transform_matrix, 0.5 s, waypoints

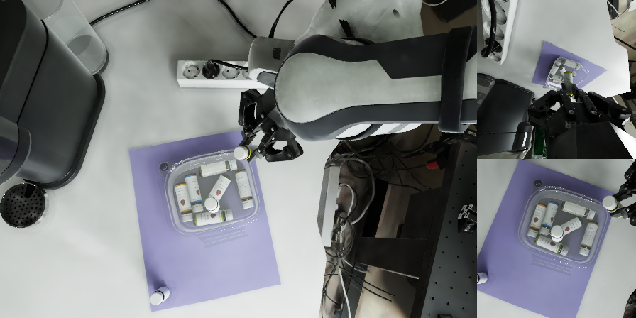R 564 -89 154, 28 45 -85, -80 60 5, 23. Camera 537 54 798, 6 -19 -98, -95 -31 0
matrix: -0.533 -0.797 0.283 0.564 -0.660 0.601 0.451 -0.089 -0.529 0.053 -0.847 0.154; gripper: 0.023

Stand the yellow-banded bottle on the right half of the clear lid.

matrix: -0.358 -0.818 0.451 0.601 -0.481 0.575 0.662 -0.056 -0.800 0.020 -0.599 0.144; gripper: 0.000
